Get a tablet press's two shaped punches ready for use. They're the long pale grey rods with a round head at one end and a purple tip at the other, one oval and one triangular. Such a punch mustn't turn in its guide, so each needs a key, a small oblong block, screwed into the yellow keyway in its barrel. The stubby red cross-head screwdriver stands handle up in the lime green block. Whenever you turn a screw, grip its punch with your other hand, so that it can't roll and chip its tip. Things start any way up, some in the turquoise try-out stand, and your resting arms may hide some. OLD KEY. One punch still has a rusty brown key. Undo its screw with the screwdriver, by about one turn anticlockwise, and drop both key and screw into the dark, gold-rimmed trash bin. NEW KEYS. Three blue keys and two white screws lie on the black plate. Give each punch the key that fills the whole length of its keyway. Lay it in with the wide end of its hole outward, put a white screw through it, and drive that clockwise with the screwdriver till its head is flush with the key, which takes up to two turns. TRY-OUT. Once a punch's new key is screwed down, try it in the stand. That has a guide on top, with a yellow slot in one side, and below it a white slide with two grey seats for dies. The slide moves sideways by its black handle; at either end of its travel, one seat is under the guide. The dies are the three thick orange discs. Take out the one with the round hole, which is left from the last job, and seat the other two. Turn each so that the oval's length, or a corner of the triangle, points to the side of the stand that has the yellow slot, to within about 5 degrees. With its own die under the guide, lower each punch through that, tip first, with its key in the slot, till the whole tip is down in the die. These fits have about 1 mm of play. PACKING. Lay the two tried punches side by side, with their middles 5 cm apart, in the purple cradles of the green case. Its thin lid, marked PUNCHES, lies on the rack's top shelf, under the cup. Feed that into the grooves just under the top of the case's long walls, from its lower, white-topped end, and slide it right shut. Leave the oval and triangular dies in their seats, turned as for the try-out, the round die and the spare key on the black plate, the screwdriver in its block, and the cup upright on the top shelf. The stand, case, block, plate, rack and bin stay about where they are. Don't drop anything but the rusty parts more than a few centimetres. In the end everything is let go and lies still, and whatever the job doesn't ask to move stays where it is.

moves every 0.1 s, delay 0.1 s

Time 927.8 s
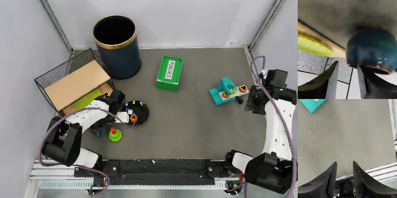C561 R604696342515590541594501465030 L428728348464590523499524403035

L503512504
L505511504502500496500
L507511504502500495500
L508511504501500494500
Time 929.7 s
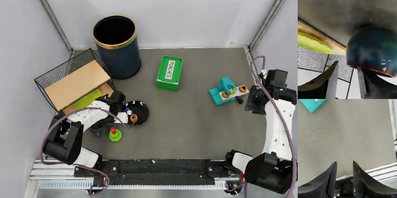C561 R604696342515590541594501465030 L426728349460589524498526403035

L505499501503499479500
L506498502504500477500
L507498504504501476500
L509498505504502476500
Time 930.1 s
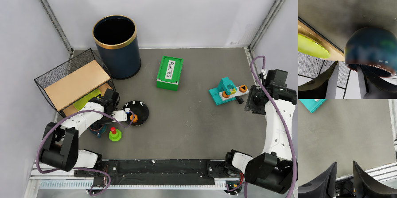C561 R604696342515590541594501465030 L426728348479594525509527404035

L509499505505502476500
L510498505505502475500
L511497505506502475500
L512496507506503475500
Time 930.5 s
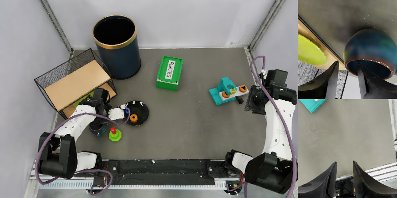C561 R604696342515590541594501465030 L426728348495596526517527405035

L512496507507503475500
L513496507507504475500
L513496507507503475500
L513497508507504480500
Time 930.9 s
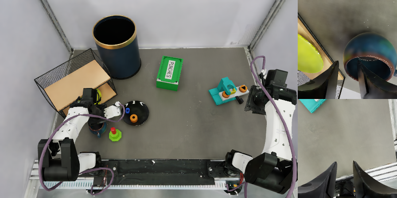C561 R604696342515590541594501465030 L426729348514595528525524406035

L512500508507505486500
L511502507506505491500
L508500507506505494500
L506497508505503496500
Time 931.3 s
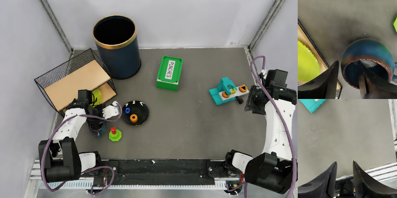C561 R604696342515590541594501465030 L428731348523593529525523406035

L504495508505503496500
L504496507505502496500
L504496507504502496500
L503496507504502497500
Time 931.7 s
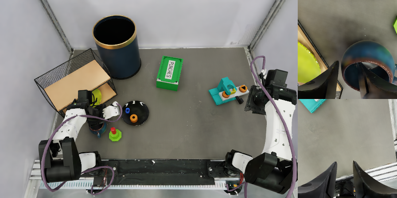C561 R604696342515590541594501465030 L429731348524592530525524406035

L503496506504502497500
L502496504503502498500
L501497503
L501497501
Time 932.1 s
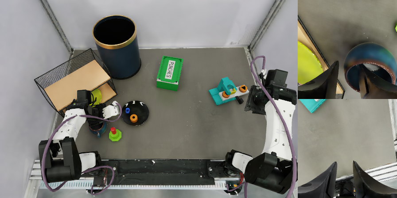C561 R604696342515590541594501465030 L429730350527591532524526406035

L500498501
L500498501
hold
hold
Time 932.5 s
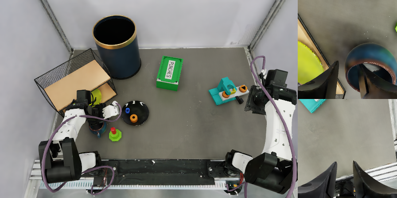C561 R604696342515590541594501465030 L430730350527591533524526407035

hold
L497499500500499501486
L494499499500499501487
L492499499500499501490
L493499499
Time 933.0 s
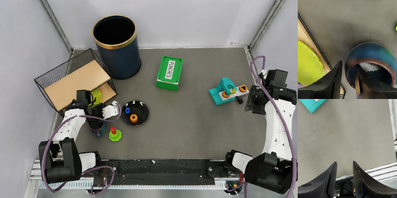C561 R604696342515590541594501465030 L429730350527590533524527407022

L496500499
hold
hold
hold
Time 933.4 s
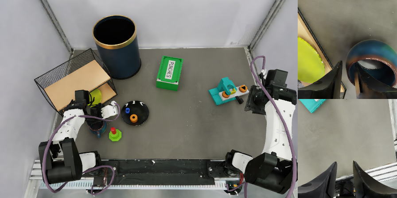C561 R604696342515590541594501465030 L428730350526590534524528407022

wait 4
L500500499499500500477
L500500499499500500477
L500500500499500500486
L499500500500500500493
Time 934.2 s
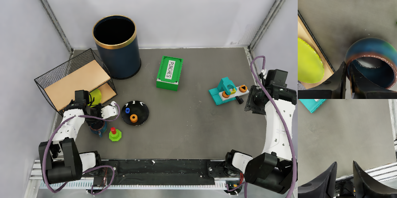C561 R604696342515590541594501465030 L428730349527591533524527407007

L499499501500500500493
L499500501500500500493
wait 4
L500493501
L500487501
L500481501
L500476502
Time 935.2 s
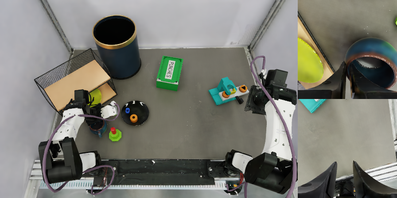C561 R604696342515590541594501465030 L428728349527591531524525406007

L500481501
L501487500
L501492499
L500494500
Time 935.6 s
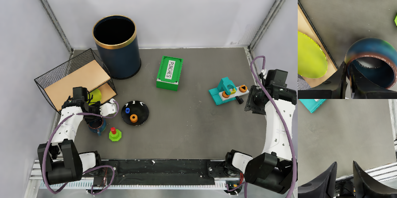C561 R604696342515590541594501465030 L428725349527591531524524406007

L500494502
L500493503
L500494503
L500495503
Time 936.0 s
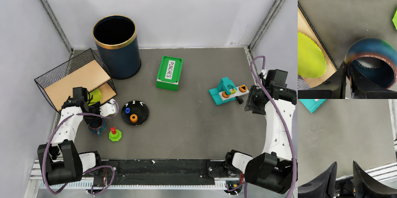C561 R604696342515590541594501465030 L428724349527591532524526406007

L500497502
hold
hold
hold
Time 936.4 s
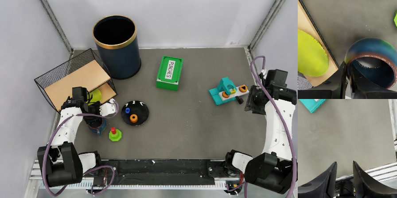C561 R604696342515590541594501465030 L427724349527591533524527407007

L500484501500499500493
L499468502
L497448505500495501493
L495439506500491502493
L492438504498486502493
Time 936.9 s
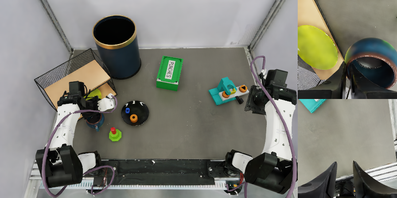C561 R604696342515590541594501465030 L427709354525589538525531409007

L488440501495483503493
L483445503493480503493
L478449507492478502493
L471458513492474502493
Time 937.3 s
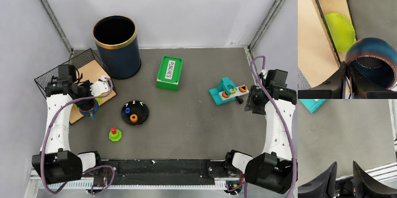C561 R604696342515590541594501465030 L423686359518588544538535414007

L465464516493472502493
L459479518494471502493
L457491519495471501493
L465501514495477501493
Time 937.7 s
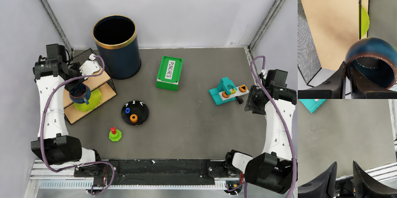C561 R604696342515590541594501465030 L413674367507589546557534425007

L465508517496478500493
L465511521498478499493
L466511522499479499493
L465513525500479499493
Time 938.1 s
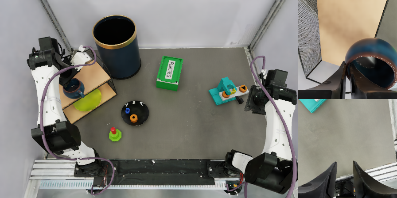C561 R604696342515590541594501465030 L403677372500591542572529437007

L468511527501480499493
L470509528502481499493
L476506522503484500493
L481508519503486500493
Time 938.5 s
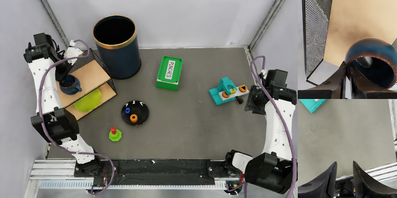C561 R604696342515590541594501465030 L397680378497591541581527447007

L485509515502487500493
L486510516502488500493
L486510516502489500493
L488510512502491501493
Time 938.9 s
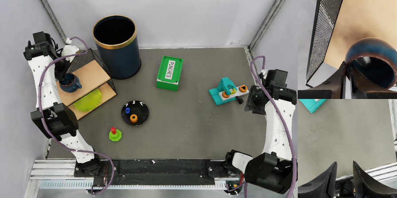C561 R604696342515590541594501465030 L396682381496591540585524454007

L489509509502493502493
L490509507502495502493
L491512506502496502493
L492516504501496502493
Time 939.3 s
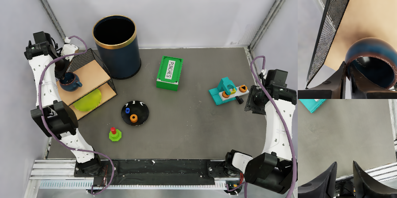C561 R604696342515590541594501465030 L395684382495591541587525457007

L493514503500496502493
L493508503501497502493
L493503503502497503493
L493503503502497503493
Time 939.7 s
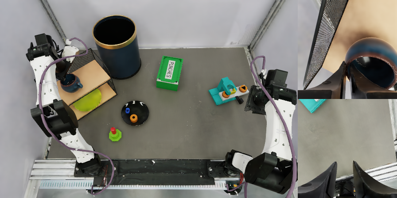C561 R604696342515590541594501465030 L395686382495591541587524457007

L494503502501497502493
L494504502501497502493
L495503501501497502493
L496502500501498502493
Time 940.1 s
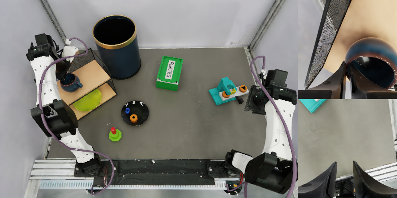C561 R604696342515590541594501465030 L394687383493591541587525458007

L497501499
L498501499
L499501498
hold
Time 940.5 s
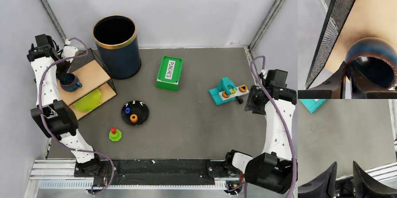C561 R604696342515590541594501465030 L393687383492590542587527459007

hold
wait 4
L501501499499500499527
L501501499499500499527
L501501499499500499525
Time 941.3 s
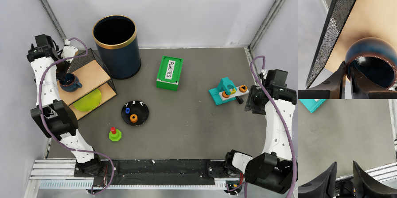C561 R604696342515590541594501465030 L393687383491590543587527460031

hold
L502501499
L502501499
L502500500
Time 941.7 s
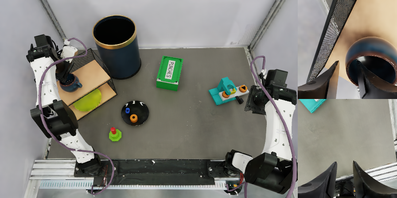C561 R604696342515590541594501465030 L393687383491590542587527460033

hold
hold
L501499502
L501499503
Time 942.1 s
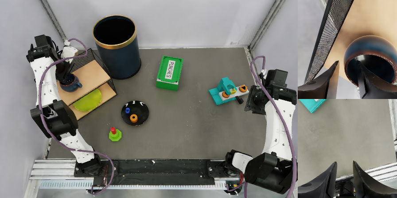C561 R604696342515590541594501465030 L393687382492591541588526459033

L501499503
L501499503
L501500502
L500500502
hold
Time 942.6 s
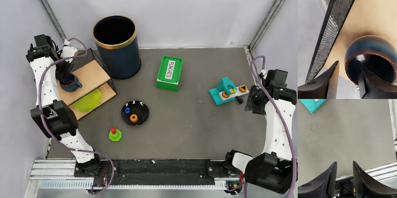C561 R604696342515590541594501465030 L393686382492591542587527460033

L500501502
L501502501
L501503501
L500503501
L504487497
L509471494
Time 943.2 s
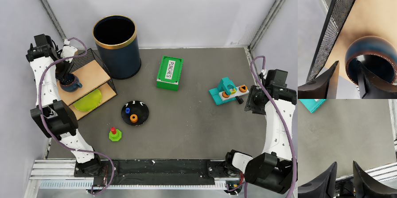C561 R604696342515590541594501465030 L393686383492591542588526459033

L526460487501498500500
L541458479502497499500
L551476470500496498500
L549485464500494498500
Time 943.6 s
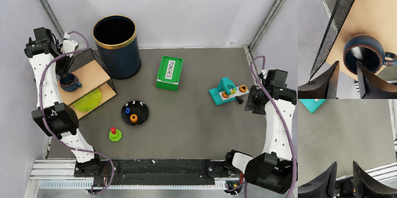C561 R604696342515590541594501465030 L402677382494590544588525460033

L541490461502492499500
L526497468501492500500
L523506471500492500500
L522513474501492500500
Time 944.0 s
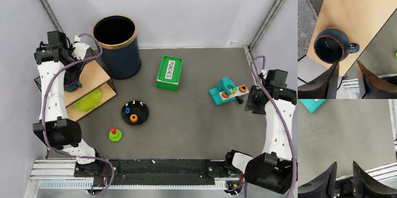C561 R604696342515590541594501465030 L415674372496589545590523463033

L526520471501492500500
L520512478503494500500
L517511481506493500500
L515515482506492499500
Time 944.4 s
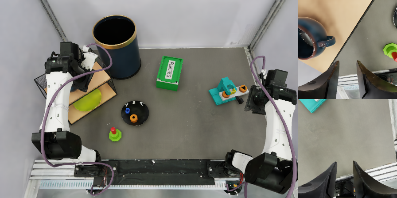C561 R604696342515590541594501465030 L424681363497590543592519467033

L519524477504493499500
L516518482504494499500
L514518484505493498500
L513520486505492497500
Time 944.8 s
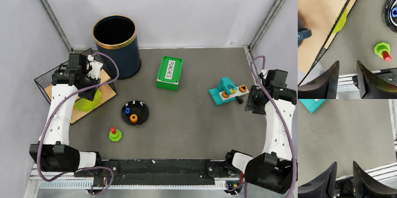C561 R604696342515590541594501465030 L430686356499590543594515469033

L514525484503493497500
L514522485503494497500
L508513493504495499500
L508510496503494498500
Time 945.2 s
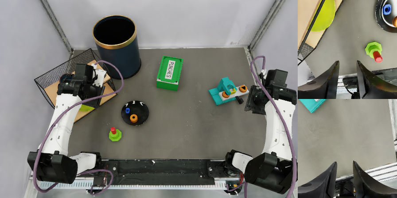C561 R604696342515590541594501465030 L435694350502591542596510473033

L507509498502494497500
L508510496501494496500
L508510495501495496500
L508508496501496496500
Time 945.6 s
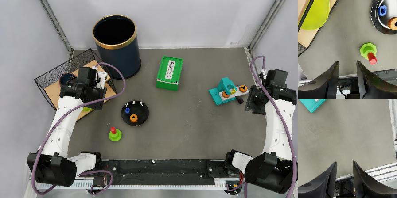C561 R604696342515590541594501465030 L437696349503591541597507478033

L508507496502497496500
L508508497501497496500
L509508496501497496500
L508507497501498497500
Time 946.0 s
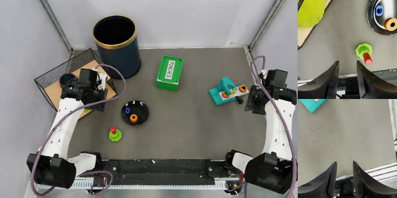C561 R604696342515590541594501465030 L439697348506591541598502481033

L505505498502499498500
L503504498
L501503499
L501503499
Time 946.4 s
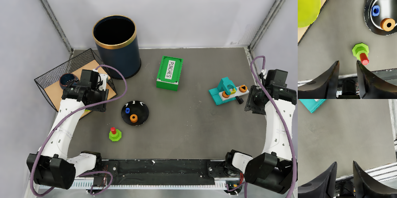C561 R604696342515590541594501465030 L440698348507591541598500482033

L501503499
L501503499
L500502499
hold
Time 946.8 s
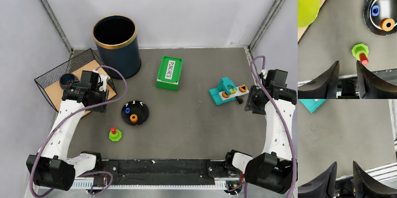C561 R604696342515590541594501465030 L440699347508591542598500482033

hold
hold
hold
hold
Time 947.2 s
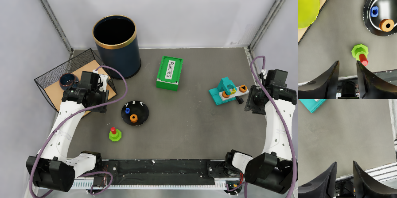C561 R604696342515590541594501465030 L440698347508590543598500482033

hold
R494501513502500499500
R488501527504500498500
R485502534505500498500
R486501542507503498500
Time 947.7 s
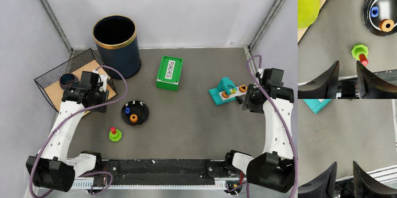C561 R599698347513590541595501469030 L440698347508590543598500482033

R490498544508505497500
R491495544510505496500
R495492536509505497500
R497490531509505497500
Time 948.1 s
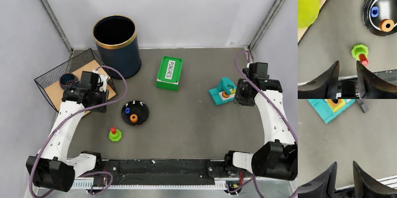C561 R594700356514589544595500469030 L440698347508590543598500482033

R499490528509505497500
R498491528508504497500
R497492526508504498500
R499491523507504498500
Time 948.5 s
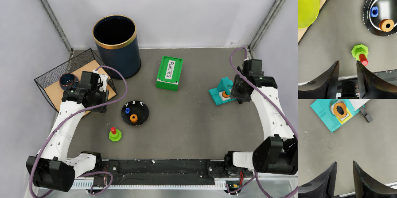C561 R593700361516587546595500468030 L440698347508590543598500482033

R499490521507504498500
R499490520506503498500
R499491520506503498500
R499492519506503498500
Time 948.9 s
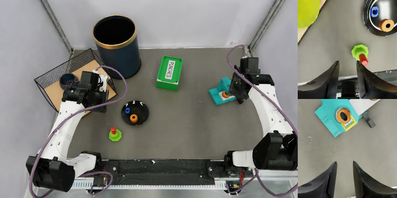C561 R592700365517586548594500467030 L440698347508590543598500482033

R500492516506503498500
R501491514506502499500
R503491512505502499500
R503491511505502499500
